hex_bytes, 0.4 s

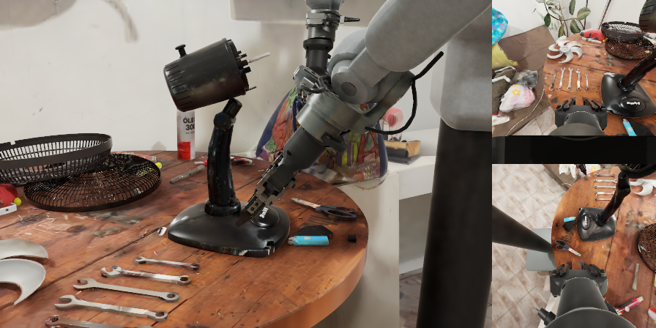R 153 232 1134, -6 97 -25, -97 -1 23, 26. L -2 288 709, -60 79 13, 22 0 98, 24. Camera 411, 0 28 96, 100 -1 0

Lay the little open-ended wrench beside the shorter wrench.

800800800800800800B42806805805800800800B67
